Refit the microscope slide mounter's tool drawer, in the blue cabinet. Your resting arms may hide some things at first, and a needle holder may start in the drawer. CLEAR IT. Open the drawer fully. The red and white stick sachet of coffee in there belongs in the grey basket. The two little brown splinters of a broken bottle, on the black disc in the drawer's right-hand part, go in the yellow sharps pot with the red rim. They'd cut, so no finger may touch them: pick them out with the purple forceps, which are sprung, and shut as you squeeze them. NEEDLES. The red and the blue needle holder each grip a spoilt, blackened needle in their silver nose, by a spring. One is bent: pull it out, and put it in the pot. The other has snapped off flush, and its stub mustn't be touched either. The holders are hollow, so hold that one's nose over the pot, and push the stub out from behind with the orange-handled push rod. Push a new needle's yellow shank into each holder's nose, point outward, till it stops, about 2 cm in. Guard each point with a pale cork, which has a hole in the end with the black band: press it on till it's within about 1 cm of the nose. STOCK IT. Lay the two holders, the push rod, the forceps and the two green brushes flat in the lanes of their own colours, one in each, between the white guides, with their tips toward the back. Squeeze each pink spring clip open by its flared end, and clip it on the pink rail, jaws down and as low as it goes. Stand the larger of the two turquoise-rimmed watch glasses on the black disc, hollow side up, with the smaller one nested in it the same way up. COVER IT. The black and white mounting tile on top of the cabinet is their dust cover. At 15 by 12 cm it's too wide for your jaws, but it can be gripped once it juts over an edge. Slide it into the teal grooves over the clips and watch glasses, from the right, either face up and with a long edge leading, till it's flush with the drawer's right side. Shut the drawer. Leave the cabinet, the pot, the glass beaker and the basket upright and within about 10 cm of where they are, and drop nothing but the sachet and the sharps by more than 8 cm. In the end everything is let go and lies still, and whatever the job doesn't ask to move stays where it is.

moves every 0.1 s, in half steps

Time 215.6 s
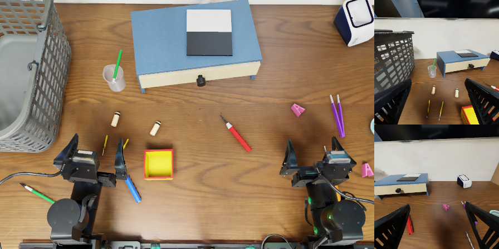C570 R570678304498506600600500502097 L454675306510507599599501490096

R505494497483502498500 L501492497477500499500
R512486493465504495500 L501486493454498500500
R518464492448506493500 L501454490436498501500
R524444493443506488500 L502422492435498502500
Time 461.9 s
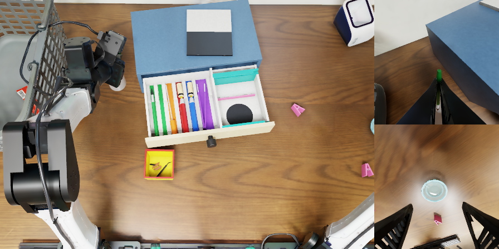C570 R639705326503600496586495449086 L455701372527561575590511459007

R503494505507500505500
R505496504506500503500
R504498503
R502498503
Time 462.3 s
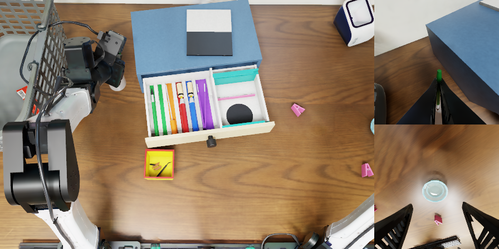C570 R639704327501600499586498449086 L455701372527561575590511459007

hold
hold
hold
hold
L506480506
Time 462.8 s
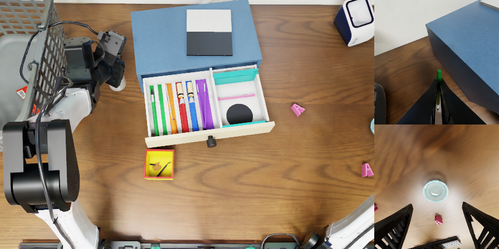C570 R639704327501600499586499449086 L456702372527562574590510459007

L513460515
L513416523
L508376530509500500494
L503366510513506511494
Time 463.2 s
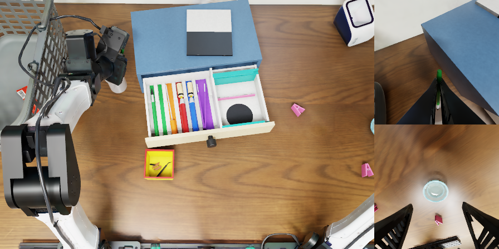C570 R639704327501600499586499449086 L458696371527567569590507457007

L505376488512514521494
L507436450503526537494
L506488433500536548494
L501522417495542556494
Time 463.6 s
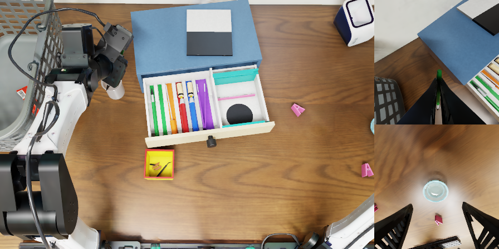C570 R639704327501600499586499449086 L460688361525574563583518447007

L498548398488546557494
L494550396486550556494
L490544396486552553494
L488538397487556551494
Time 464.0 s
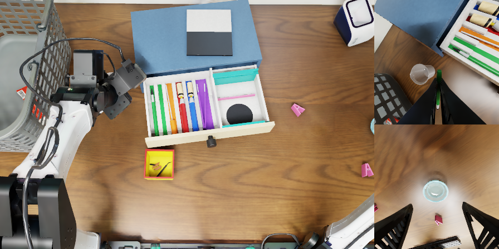C570 R639704327501600499586499449086 L460698340517587547562528426007

L487538395486558549494
L484538394484560546494
L482538393482562545494
L479536393481564543494
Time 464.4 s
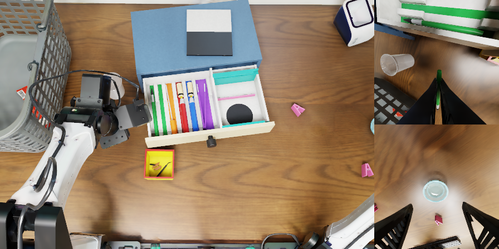C570 R639704327501600499586499449086 L458705320509595531532527409007

L477534394479564540494
L474532393478566538494
L472532392476568534494
L470530393474570531494
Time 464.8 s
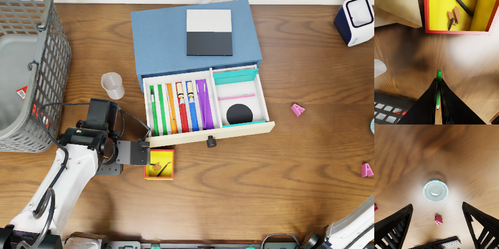C570 R639704327501600499586499449086 L455710300499599515498515401007

L468530394473570529494
L475526427480556522494
L482524455487540514494
L487524482493524508494
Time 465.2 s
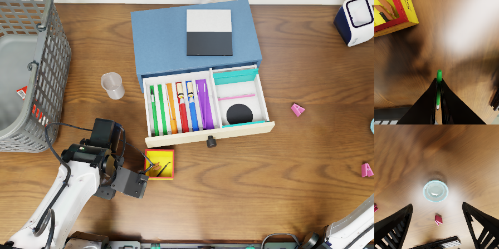C570 R639704327501600499586499449086 L451715287492600504473502404007

L492528491496516505494
L496530497499510503494
L497532499497508502494
L498534497495506503494
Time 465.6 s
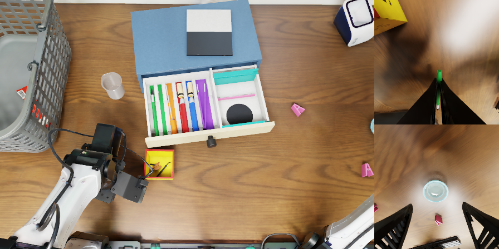C570 R639704327501600499586499449086 L451719287491599505469502405007

L498534497496506500494
L498524497496504500494
L498516497496504500494
L499510498
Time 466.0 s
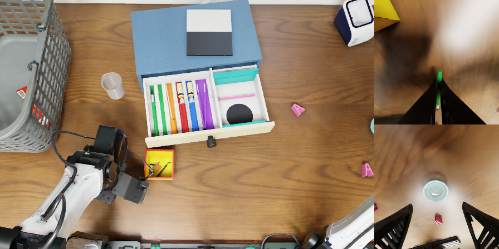C570 R639704327501600499586499449086 L451721287491599505469502405007

L499508498
L497508499
L497508499
L499506498497504502516
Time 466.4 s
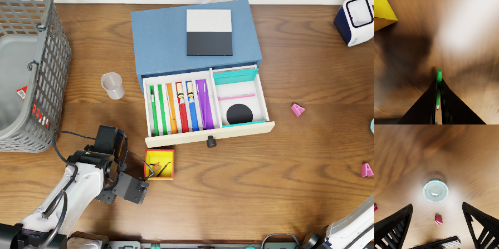C570 R639704327501600499586499449086 L451722286491599504468501405008

L499504498498502501516
L498502501500500500512
hold
hold
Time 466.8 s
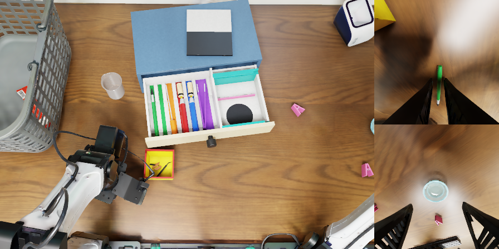C570 R639704327501600499586499449086 L451722286491599504467501406022

hold
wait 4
R495526496 L499466498501484502508
R489554492 L497432499503470501508
R483566486 L499424514514438501500
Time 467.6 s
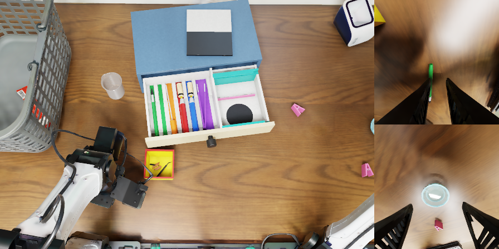C570 R639710327501600500586499449086 L450718283489599498474496404029

R481556486 L501432538528410500500
R488538491 L499458526526390501500
R490530494 L497470520524380502500
R494526497 L496472521524376502500
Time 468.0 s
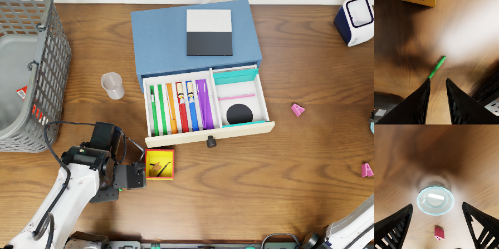C570 R638716325501600500586499449086 L450714285487599501522504403029

R494528497 L496472521526374501500
R493522495 L496472521529374502500
R492518493 L496472521531372501500
R493514495 L496470521531372501500
